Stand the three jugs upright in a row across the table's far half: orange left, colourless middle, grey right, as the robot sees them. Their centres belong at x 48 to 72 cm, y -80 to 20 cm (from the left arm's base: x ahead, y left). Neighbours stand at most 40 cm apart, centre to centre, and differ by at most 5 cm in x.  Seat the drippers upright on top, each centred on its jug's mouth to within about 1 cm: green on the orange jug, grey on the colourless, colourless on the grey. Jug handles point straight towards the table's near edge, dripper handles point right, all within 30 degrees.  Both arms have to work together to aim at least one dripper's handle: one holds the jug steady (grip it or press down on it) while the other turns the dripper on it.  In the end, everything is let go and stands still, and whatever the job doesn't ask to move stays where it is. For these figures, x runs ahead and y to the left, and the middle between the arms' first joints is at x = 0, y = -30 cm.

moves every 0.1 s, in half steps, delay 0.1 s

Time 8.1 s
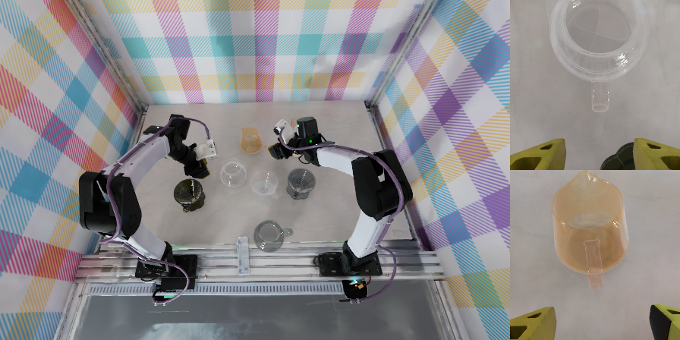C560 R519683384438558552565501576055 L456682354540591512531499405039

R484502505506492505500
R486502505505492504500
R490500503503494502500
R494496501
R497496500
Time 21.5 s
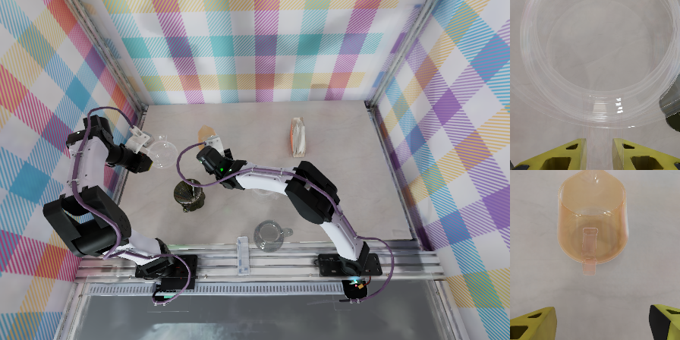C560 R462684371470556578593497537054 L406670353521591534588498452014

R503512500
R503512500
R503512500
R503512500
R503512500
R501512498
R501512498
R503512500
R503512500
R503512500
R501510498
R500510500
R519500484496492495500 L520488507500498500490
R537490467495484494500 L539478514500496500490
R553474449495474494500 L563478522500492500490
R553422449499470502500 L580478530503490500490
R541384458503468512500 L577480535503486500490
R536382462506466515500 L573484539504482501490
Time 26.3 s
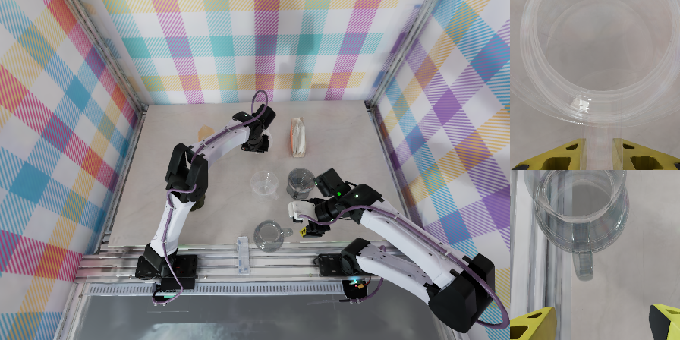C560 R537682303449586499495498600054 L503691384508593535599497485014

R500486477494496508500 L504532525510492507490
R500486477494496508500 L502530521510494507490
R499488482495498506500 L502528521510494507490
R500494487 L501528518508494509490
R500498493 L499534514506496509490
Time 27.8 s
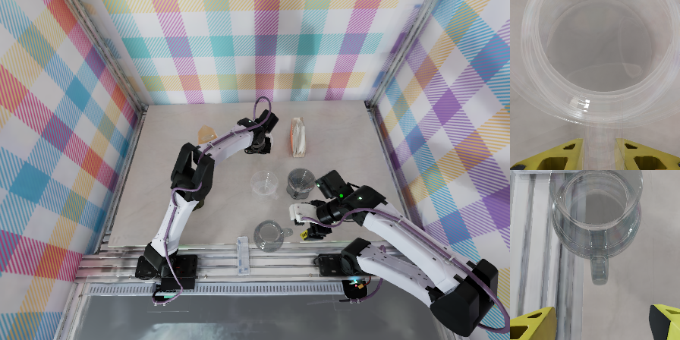C560 R536680300446584496492500600054 L504698388505591541599500488027

L496502495
L496502492
L496504492
L495484484
L495466476
L493440465
L492414457
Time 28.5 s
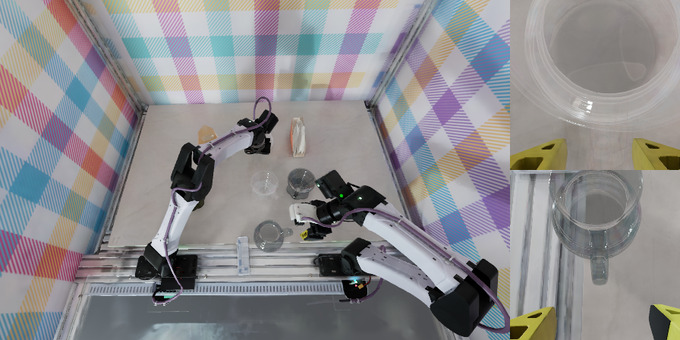C560 R536680300446584496492500600054 L504698387504591541599501488038

L504394448498510493500
L514388441498520486500
L526418442494532481513
L534450441491542478513
L545472446488548476507
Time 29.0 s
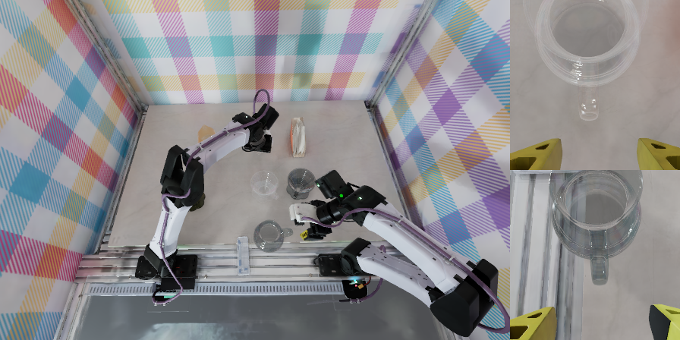C560 R536680300446584496492500600054 L505684380511591541598496482047

L555478453490552473500
L563466459495554466500
L564454461497556463500
L566446462500556460500
L566444465499556457500
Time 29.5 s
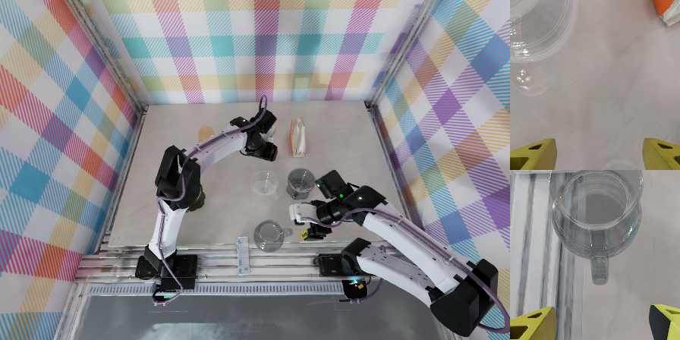C560 R536680300446584495492500600054 L512687372530592526589483458050

L563446462498556459500
L561448461498556459500
L563448459498556459500
L560452460498556459500
L560458460497554460500
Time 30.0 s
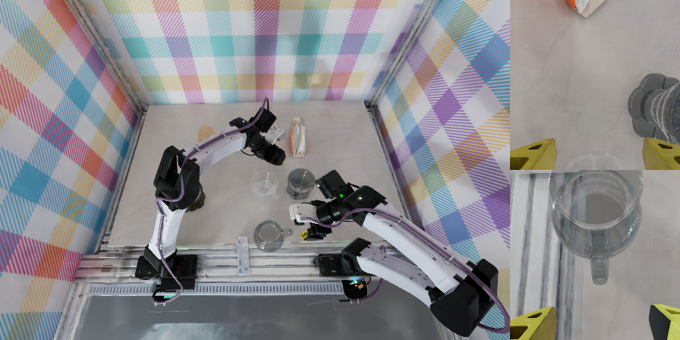C560 R536680300446584496492500600054 L521684365551585511570467437050

L558464466497550463500
L553470472497542468500
L548482483498532473500
L538494486497524478500
L533498492498518483500
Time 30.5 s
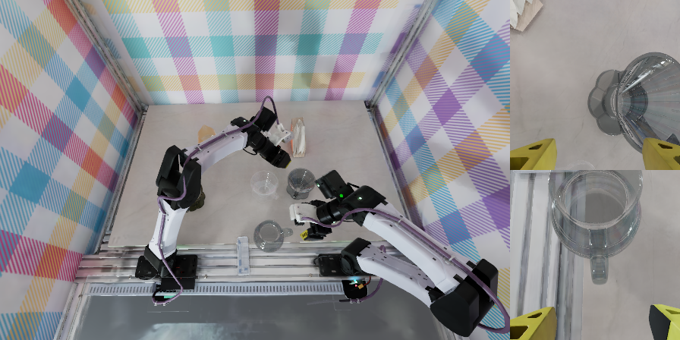C560 R536680300446584496492500600054 L528681361563578498551457425050

L535498493499516484500
L535500493499516484500
L538498493499516484500
L536492492500514483500
L532486494502514484500
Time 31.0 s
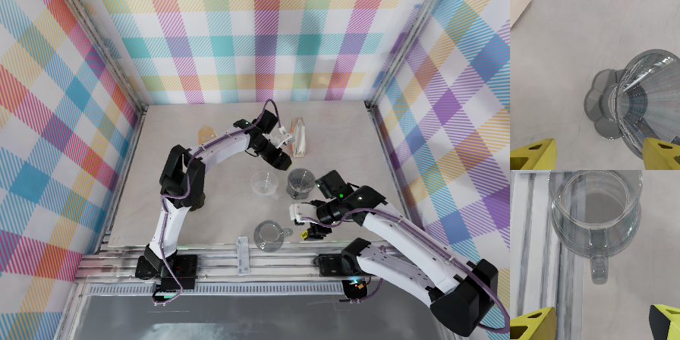C560 R536680300446584496492500600054 L529685360563577494548455424050

L528484496501512486500
L524486495500512487500
L524486495500512487500
L524486495500512487500
L519488494498510489500
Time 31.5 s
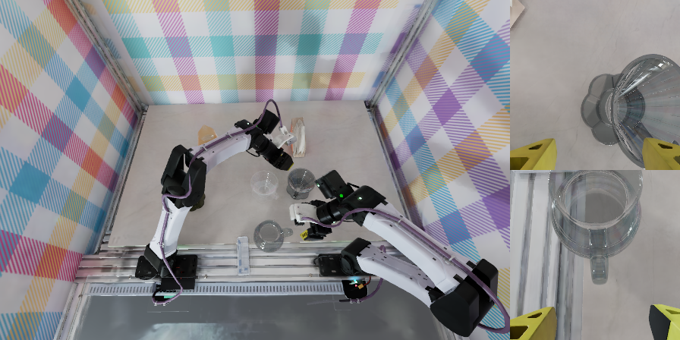C560 R536680300446584496492500600054 L531684360565576494545455423050

L515490494499506492500
L508494496499504494500
L504496498
hold
hold
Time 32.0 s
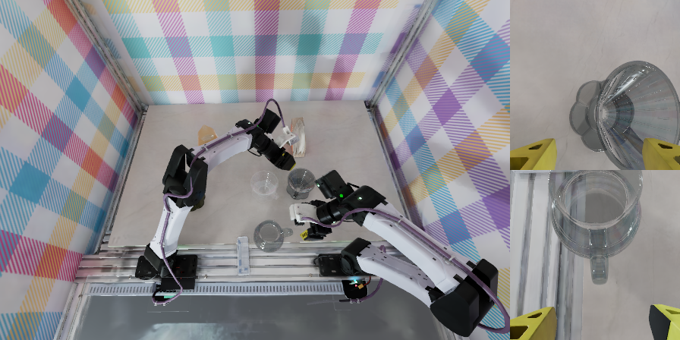C560 R536680300446584496492500600054 L533683359568572490540452422050

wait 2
R491520498 L508516499
R481540498 L519530494
R467562500 L533548490
R453566510506500505500 L539562484
R450556520510502507500 L532560487496494505500
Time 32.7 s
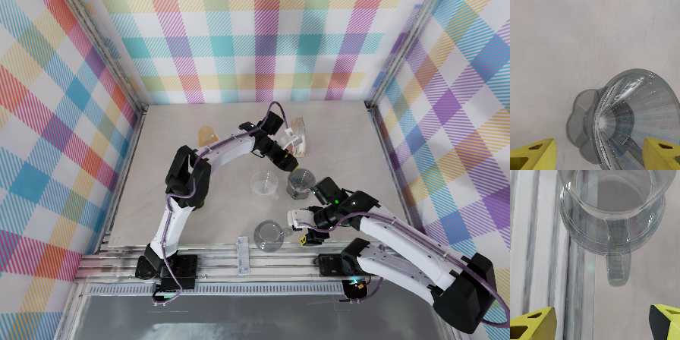C560 R536688297449585492491504599054 L538685358570571490537453420050

R447542528511502508500 L525558494496492505500
R444534531513504510500 L519552502498490506500
R453516530513504512500 L506544505497490508500
R466506525512504511500 L499536504498490509500
R475494524510502510500 L494524505498490509500
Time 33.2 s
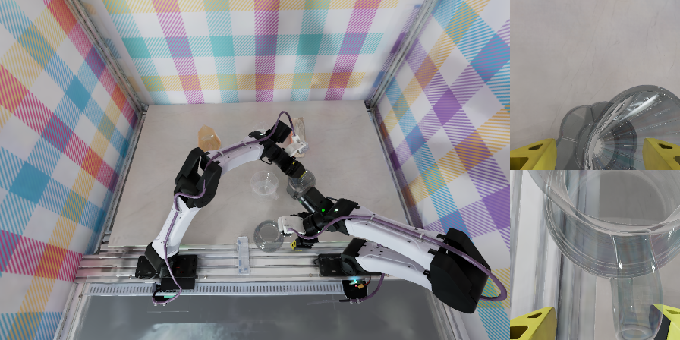C560 R530698297450586491491505599054 L544692356570570489536452420050

R478492519510500507500 L492516507500492507500
R484494515508500506500 L491516506500492507500
R485496514506500505500 L491516506500492507500
R486496512505500504500 L492514504500494507500
R490498507 L492514501499496504500
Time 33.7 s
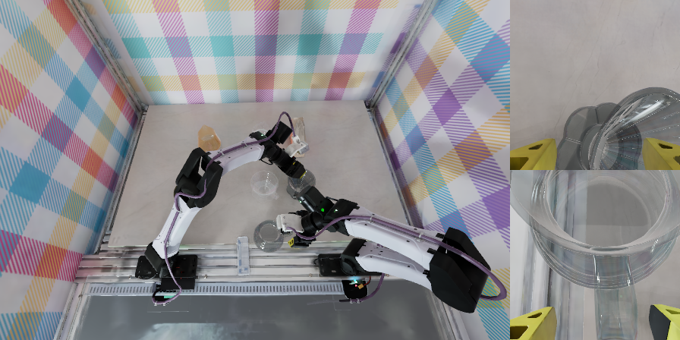C560 R529698299447585495492502600054 L544693357570571491538453421050

R494496505503500502460 L494512498498498503460
R496494505503500502460 L494510495498498503460
R498496503502500501464 L497504498499500502468
R499496502500500500485 L497502498499500502490
R500496500499500502487 L498500499500500500494
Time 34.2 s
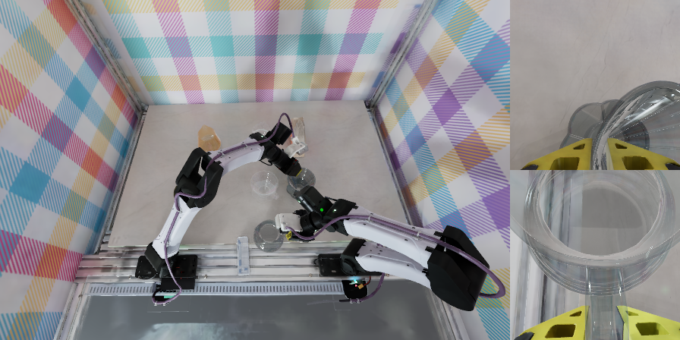C560 R528698299447585496492500600014 L543695357568572492540453421007

R500496500499500502487 L498500499500500500494
R500496500500500500487 L498500499500500500494
R498480499 L498484499
R500464500 L498468499
R498440499 L498444499
R496420499 L498418499
R497424498 L498406499
